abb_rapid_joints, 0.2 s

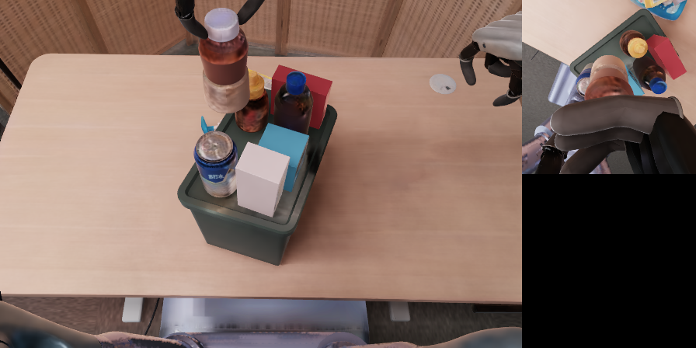R joints 82 -9 -18 -108 -117 20 63, 400 -326 410, -19 7 -98, 86 49 -13, 41, tips -28 92 114, -46 129 133, -46 75 91, -54 66 71, -70 67 55. L joints -129 -20 30 -88 143 44 -96, 382 54 535, -12 -6 -99, 51 -86 -1, 40, tips -4 91 121, 12 128 140, 18 75 88, 38 80 89, 57 85 83. Camera -1 -4 860, 48 1 -87, 3 -100 0
T_ROB_R: MoveAbsJ [82.1,-8.7,-18.5,-108.2,-117.3,20.3,63.3], vmax, fine, tool0;
T_ROB_R: g_MoveTo 40.5;
T_ROB_R: Set_thumb [-27.5,91.9,114.4];
T_ROB_R: Set_index [-45.6,128.8,133.3];
T_ROB_R: Set_middle [-45.8,75.0,91.0];
T_ROB_R: Set_ring [-54.2,66.4,71.3];
T_ROB_R: Set_little [-69.8,67.4,55.1];
T_ROB_L: MoveAbsJ [-129.2,-19.9,30.2,-88.5,142.5,43.6,-95.5], vmax, fine, tool0;
T_ROB_L: g_MoveTo 40.1;
T_ROB_L: Set_thumb [-4.1,91.2,120.6];
T_ROB_L: Set_index [12.1,128.1,139.7];
T_ROB_L: Set_middle [18.3,75.0,87.8];
T_ROB_L: Set_ring [37.8,79.6,88.9];
T_ROB_L: Set_little [56.5,85.0,83.5];

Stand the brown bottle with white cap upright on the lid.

T_ROB_R: g_MoveTo 43.9;
T_ROB_R: Set_thumb [-27.4,92.1,114.1];
T_ROB_R: Set_index [-45.5,127.9,133.2];
T_ROB_L: MoveAbsJ [-129.4,-20.0,29.4,-88.7,141.8,43.2,-95.0], vmax, fine, tool0;
T_ROB_L: g_MoveTo 0.0;
T_ROB_L: Set_thumb [-4.0,91.1,120.7];
T_ROB_L: Set_index [12.1,128.0,139.7];
T_ROB_L: Set_ring [37.8,79.6,88.7];
T_ROB_L: Set_little [56.5,84.9,83.4];
